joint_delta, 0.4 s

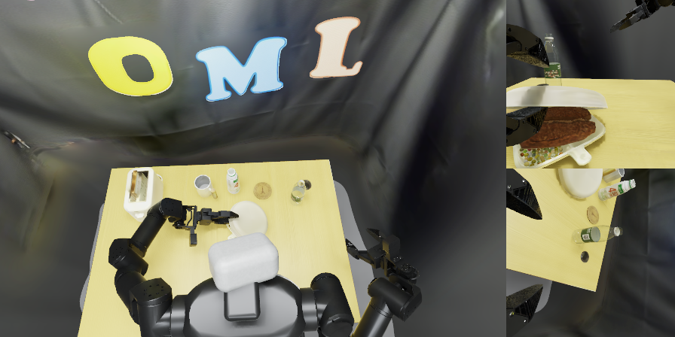R joints 31 -7 -60 -140 -2 44 79, 270 -442 247, 77 31 -56, 37 -93 -1, 92. L joints -42 40 -55 -65 -74 -63 26, 402 42 122, 0 -95 -30, 0 30 -95, 55. Camera -26 -30 1389, 47 -2 -88, -5 -100 -1

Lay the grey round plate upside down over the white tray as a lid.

L496494486527465508531511
